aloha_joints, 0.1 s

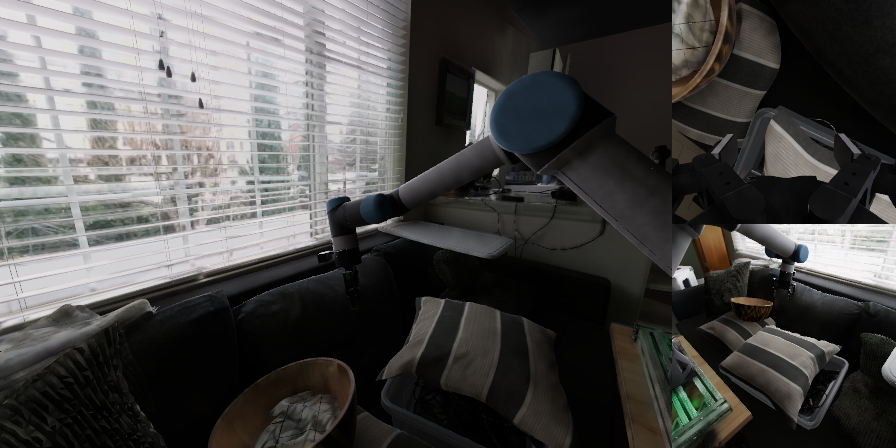R joints -181 -44 73 -102 -85 -36, 673 145 341, -29 9 -95, 53 -81 -24, 85. Camera 237 704 726, 66 -72 -21, -74 -67 -2
[-3.155, -0.761, 1.278, -1.783, -1.485, -0.628, 1.00]

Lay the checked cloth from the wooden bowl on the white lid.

[-2.984, -0.704, 1.238, -1.851, -1.510, -0.523, 1.00]
